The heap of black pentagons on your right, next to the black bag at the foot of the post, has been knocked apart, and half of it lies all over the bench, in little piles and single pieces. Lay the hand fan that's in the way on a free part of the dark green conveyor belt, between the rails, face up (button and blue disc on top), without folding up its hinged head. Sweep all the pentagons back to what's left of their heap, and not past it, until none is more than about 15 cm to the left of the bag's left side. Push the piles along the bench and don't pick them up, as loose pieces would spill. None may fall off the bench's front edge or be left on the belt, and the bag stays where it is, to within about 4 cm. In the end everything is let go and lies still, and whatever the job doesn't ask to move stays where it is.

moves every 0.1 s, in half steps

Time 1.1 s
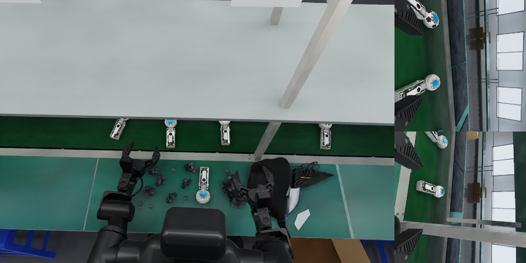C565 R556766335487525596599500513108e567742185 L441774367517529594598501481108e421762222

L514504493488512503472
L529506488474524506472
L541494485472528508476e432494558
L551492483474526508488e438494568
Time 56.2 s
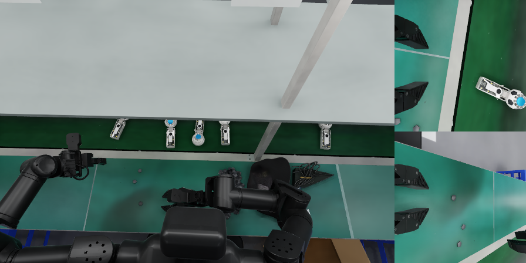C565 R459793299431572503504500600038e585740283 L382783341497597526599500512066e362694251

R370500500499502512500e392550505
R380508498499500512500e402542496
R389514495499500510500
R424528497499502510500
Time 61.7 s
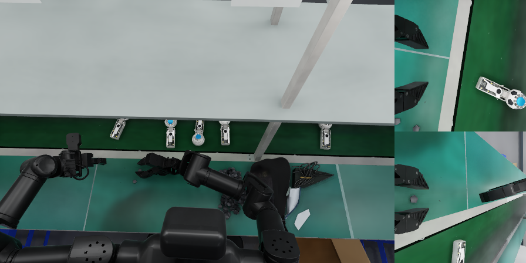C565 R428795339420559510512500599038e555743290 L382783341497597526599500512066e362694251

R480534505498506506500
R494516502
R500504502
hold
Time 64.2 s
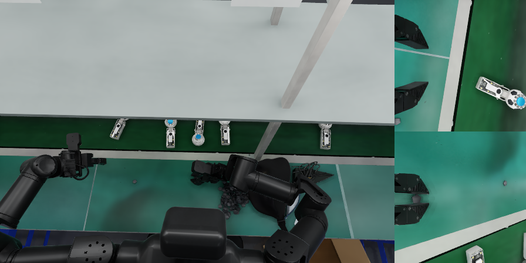C565 R498803329447584507515501599018e601728281 L382783341497597526599500512066e362694251

R633502480500502494490
R631502480500502494490
R605502483
R585504487500502496490
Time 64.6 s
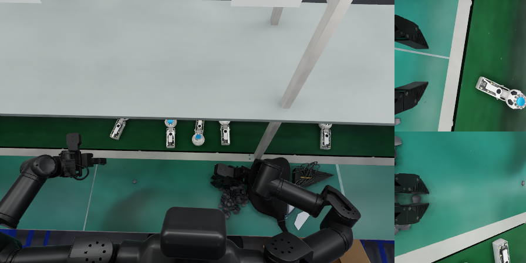C565 R521803326449586508516500599018e615720269 L382783341497597526599500512066e362694251

R547502489500500496514
R526502492498500498514
R492476497500498506519
R478454501501500510513
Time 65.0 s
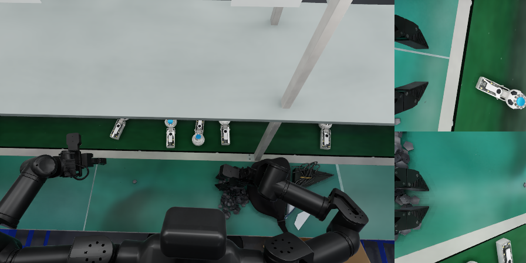C565 R524800324448585507515501599033e617718267 L382783341497597526599500512066e362694251

R434448504503500514508
R404456508505500514500
R370472502503498516500e442568540
R360486503503498516500e424580541
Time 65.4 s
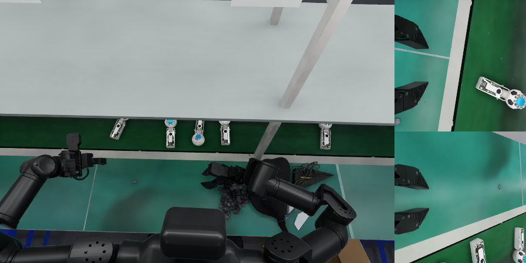C565 R504793326440579509515500599038e610724272 L382783341497597526599500512066e362694251

R352496497501498516500
R356500499501500514500
R356498499501500514500
R357500495501498514500
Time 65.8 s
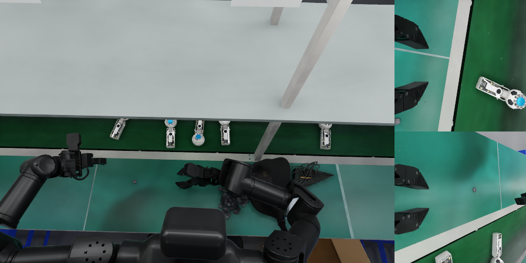C565 R474793326432572510515500599038e592738280 L382783341497597526599500512066e362694251

R358500497501498514500
R356500497501498516500e390550511
R356500497501500516500e388544503
R357502493499500514500
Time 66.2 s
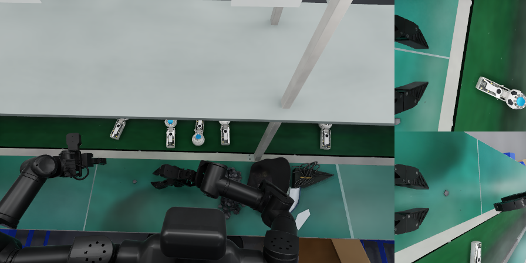C565 R445793326424565511515500599038e571747282 L382783341497597526599500512066e362694251

R368508496501498514500
R380514498501498514500
R416530497501500512500
R442538496501500512500
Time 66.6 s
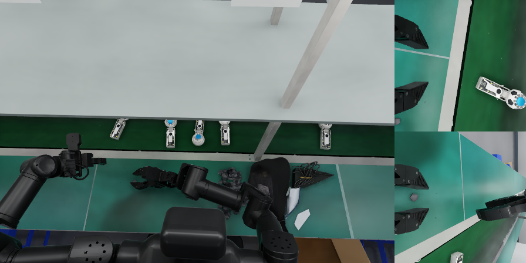C565 R424795326418556512514500599038e555749282 L382783341497597526599500512066e362694251

R476532498498500506500
R494516496
hold
hold
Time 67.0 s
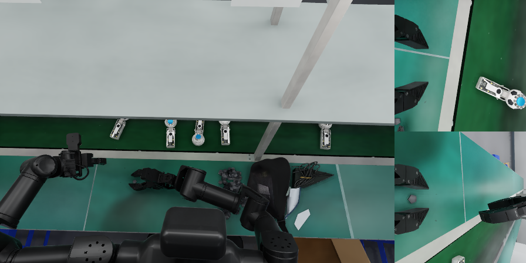C565 R422798326417555511514501599038e553751281 L382783341497597526599500512066e362694251

hold
R502512500500500500495
R504526502500500500495
R504530498
R502526496
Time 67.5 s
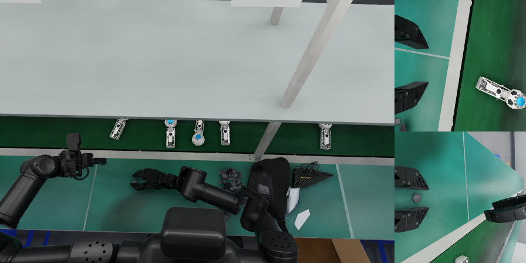C565 R422802327417554512514500599034e553751280 L382783341497597526599500512066e362694251

R500512496500500500476
R500506496500500500476e505492512
R514500495500500496481e517488517
R532496500499500490493
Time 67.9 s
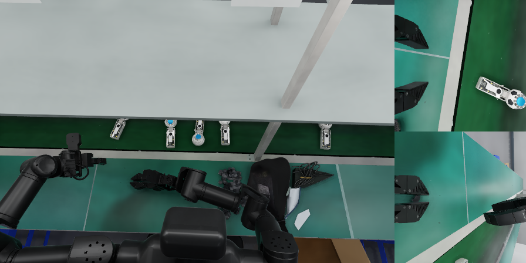C565 R423801325417555511514501599012e555750282 L382783341497597526599500512066e362694251

R562502498499500482500
R584506497498500476500
R616508495496502470500
R636506489496502464500
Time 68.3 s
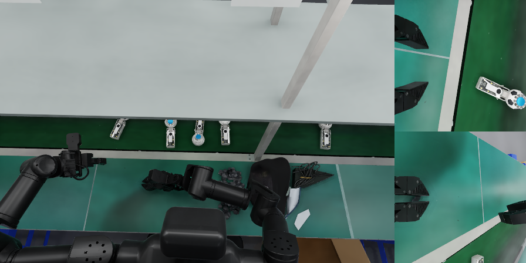C565 R440801322428568509513502599011e564747284 L382783341497597526599500512066e362694251

R646508489498502466500
R646506489498502468500
R647506487498502476500
R648504489499502482500
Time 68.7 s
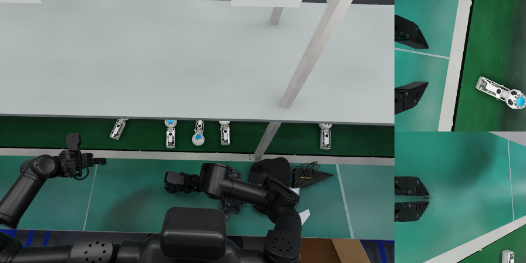C565 R468802319442581508515501599010e580741284 L382783341497597526599500512066e362694251

R647504485499500488500
R641500479499500490500
R645502479499502492500e612454437
R643500477e611446425
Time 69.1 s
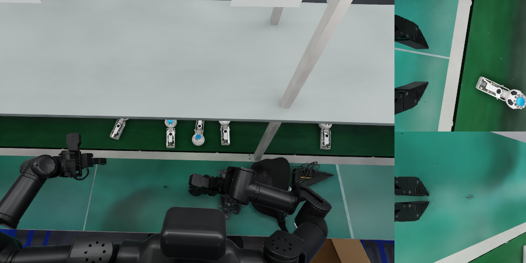C565 R496802315446584507514501599010e602732275 L382783341497597526599500512066e362694251

R641504477500502494500
R639504479499502492500
R609502483
R589504486
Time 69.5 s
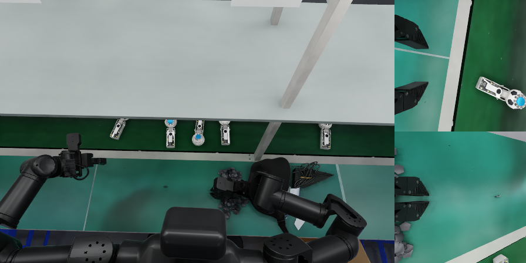C565 R520802312449586508515500599010e618720262 L382783341497597526599500512066e362694251

R549502489500500496521
R528504492498500496521
R498480496498498498523
R488458501500496498513
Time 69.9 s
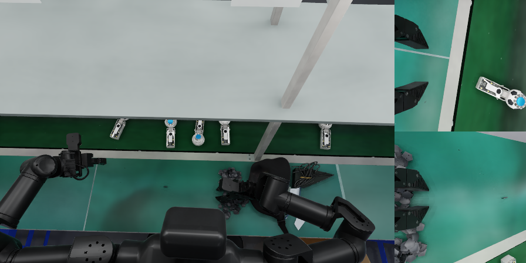C565 R524801310451587506515502599032e621715260 L382783341497597526599500512066e362694251

R484424507502494498540
R492404506502494498540
R529398508504494498540
R567406506504494496540e537424456
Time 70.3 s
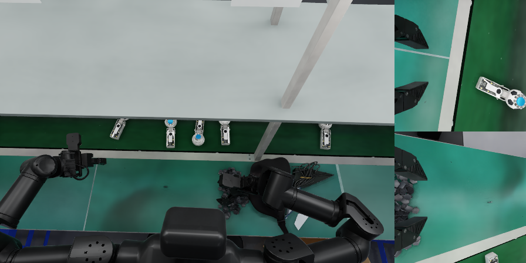C565 R526783310452587503510502599078e623708260 L382783341497597526599500512066e362694251

R586420505504496494536
R580428501504496496525
R566446498502496496513
R552458501502496496500
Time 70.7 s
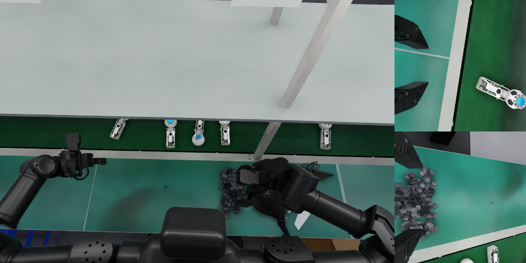C565 R540771309453589501506501600108e629694249 L382783341497597526599500512066e362694251

R528478500
R514492505
R504498502
R504498502
R502498502
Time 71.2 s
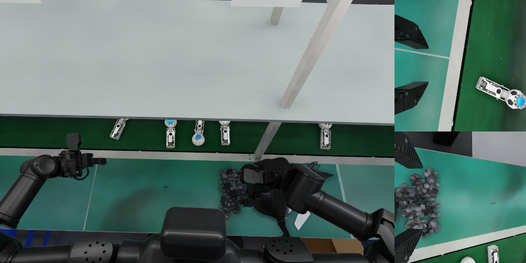C565 R542769309454589502505501600108e629691247 L382783341497597526599500512066e362694251

hold
hold
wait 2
R476508504500500502460
R452514505500500504460
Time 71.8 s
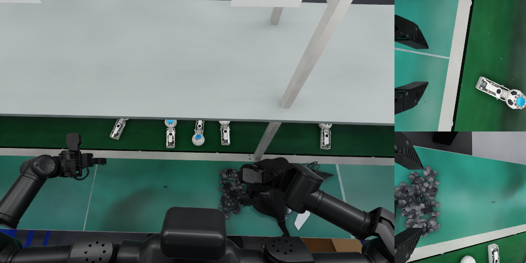C565 R540770310454589503506500600099e628694250 L382783341497597526599500512066e362694251

R414524507501500508460
R394530507501500508460
R374534506499498508464
R368536508499498508475
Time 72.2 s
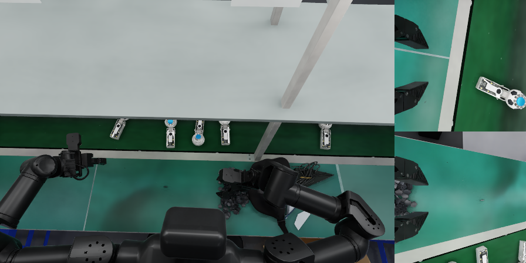C565 R520776313451587504507500600049e619712266 L382783341497597526599500512066e362694251

R364538511499498508485
R366538509499500508495e398602573
R366538511501500508500e392590559
R366540505499500508500
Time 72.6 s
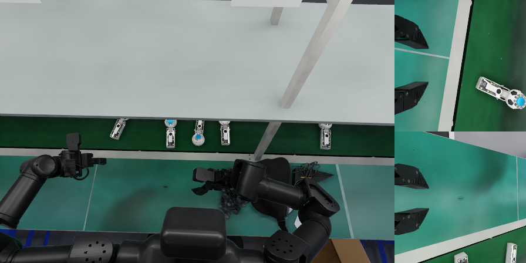C565 R494783316446584505508499600039e600730280 L382783341497597526599500512066e362694251

R368542504498500506500
R368544504498500506500
R380544504498500506500
R390544503498500506500
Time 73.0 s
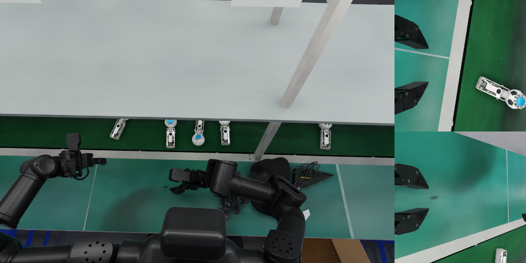C565 R469791319443582506509499600039e580740286 L382783341497597526599500512066e362694251

R418542501498500506500
R440540498498500506500
R474528498
R490512495
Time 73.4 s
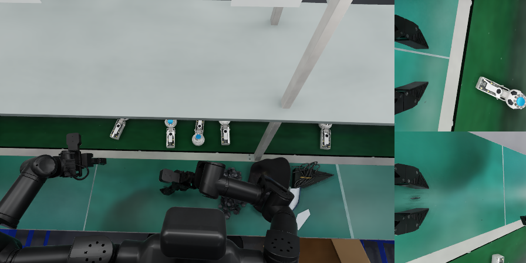C565 R460797319440580505509500600039e573743287 L382783341497597526599500512066e362694251

hold
hold
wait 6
R502512500500500500487
R504524500500500500487
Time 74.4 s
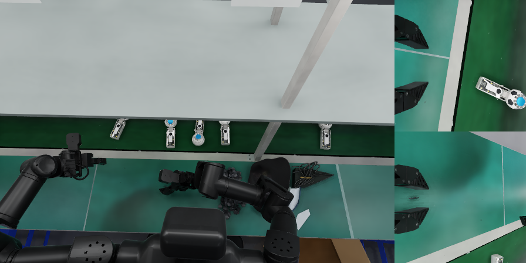C565 R459798319440580505509500600034e573743286 L382783341497597526599500512066e362694251

R506528498498500500478
R508526497498500498484
R506516500500500498476
R504508500500500500482
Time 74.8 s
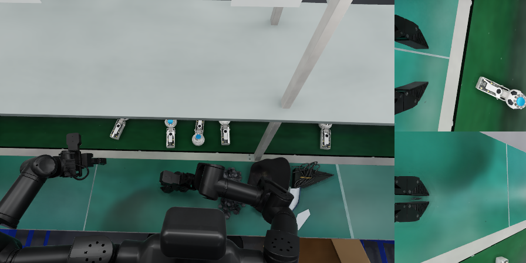C565 R459802319440580505509500600007e573744285 L382783341497597526599500512066e362694251

R502502500500500500490
R506502500
R504502500
hold
R516502499
R528502496
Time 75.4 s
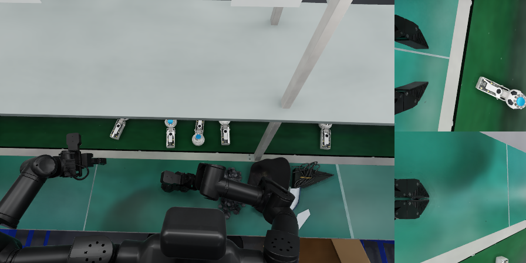C565 R461802319440580505509500600004e576743285 L382783341497597526599500512066e362694251

R552502493
R567502490
R597502488
R617502485
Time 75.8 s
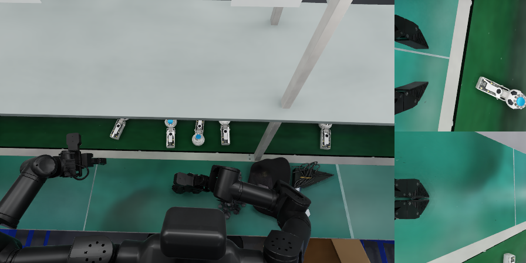C565 R476802317440580505509500600004e589740280 L382783341497597526599500512066e362694251

R625502486
R623502484
R625502484
R625502484
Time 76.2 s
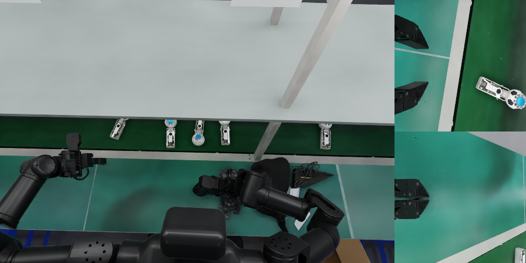C565 R497802314439579505508500600004e608731270 L382783341497597526599500512066e362694251

R623502484e575438425
R621504484e566436428
R593502486
R576504491
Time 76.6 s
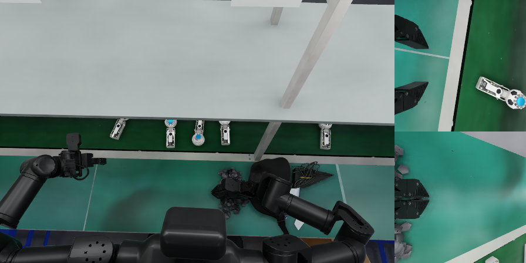C565 R521802311440580505509500600004e621718256 L382783341497597526599500512066e362694251

R542502495500500500528
R524502498498500500528
R498478500498500496530
R486458503499500492517
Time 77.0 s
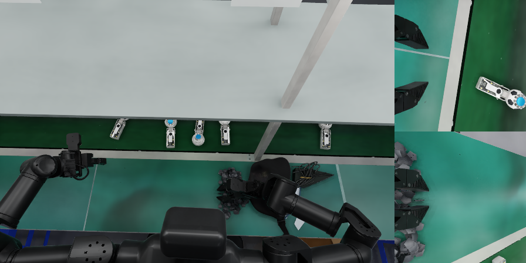C565 R526802310441581504509502600029e623714254 L382783341497597526599500512066e362694251

R480422507503496492540
R484400507503496492540
R525396508503496492540
R563404506503496492540
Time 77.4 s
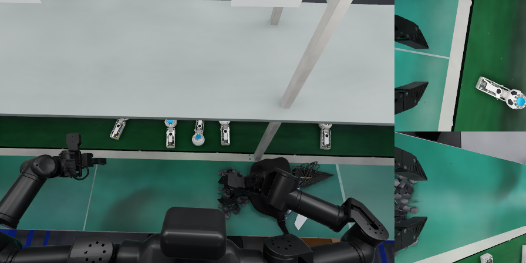C565 R527784309447585502507502600078e625707256 L382783341497597526599500512066e362694251

R585420507503500490536
R576424505503498490525
R562442504503498490513
R546454505503498490500
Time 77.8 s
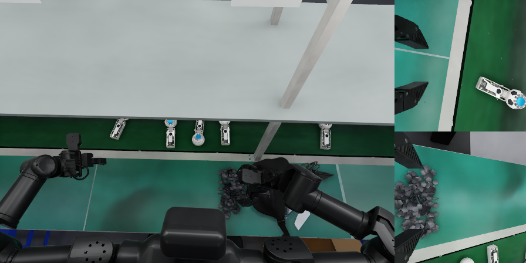C565 R541771310453588502506501600108e629693248 L382783341497597526599500512066e362694251

R522474501
R506488504
hold
hold
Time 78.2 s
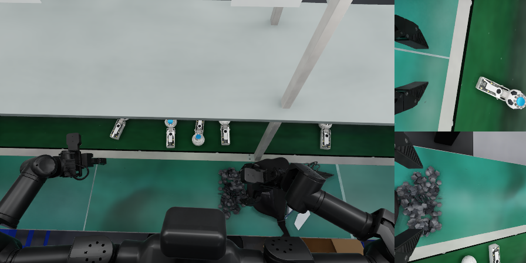C565 R543769310455589502505500600108e629691247 L382783341497597526599500512066e362694251

hold
hold
hold
hold
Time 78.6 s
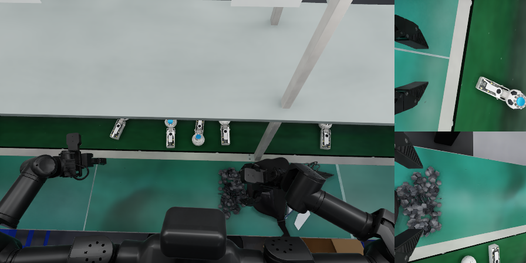C565 R543769310455589502505500600108e629691247 L382783341497597526599500512066e362694251

hold
hold
hold
hold
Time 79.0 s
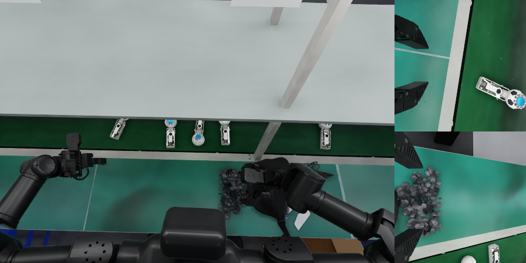C565 R543769310455589502505500600108e629691247 L382783341497597526599500512066e362694251

hold
hold
hold
hold
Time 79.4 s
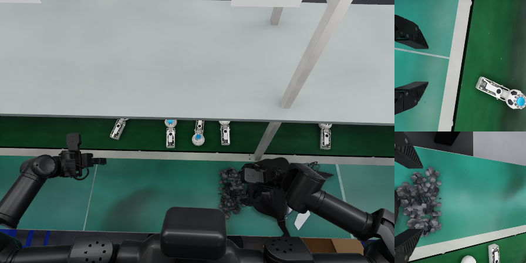C565 R543769310455589502505500600108e629691247 L382783341497597526599500512066e362694251

done
